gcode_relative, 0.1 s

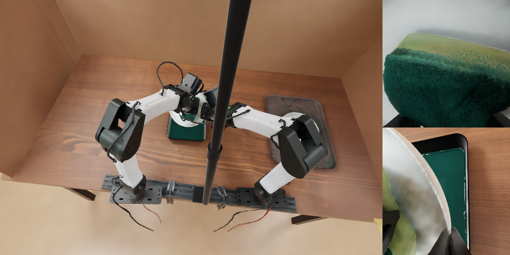R 342 -34 132, 61 21 -76, -4 -96 -29, 2. L 364 48 132, 48 -14 -87, -20 -98 5, 48. Camera -185 49 870, 52 -1 -86, 2 -100 2

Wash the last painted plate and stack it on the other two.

T1 G91 G1 X0.9 Y-1.2 Z0.8 A0.0 B0.0 C0.0 S0.0
T2 G91 G1 X2.5 Y6.5 Z1.1 A-0.5 B-0.6 C1.9 S44.2
